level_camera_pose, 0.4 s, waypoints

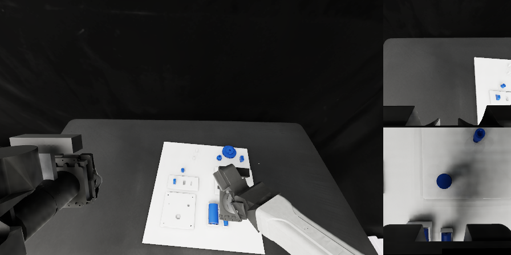R 142 602 111, 2 96 26, 100 0 -7, 12. L -222 397 144, -2 64 76, 100 0 3, 27. Camera 632, 3 77 63, 100 -4 0
R536650278502596526600500493012 L445599286498564576600500503027

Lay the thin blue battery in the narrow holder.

R536644279501596527600501493027 L445599286497565576600501503027
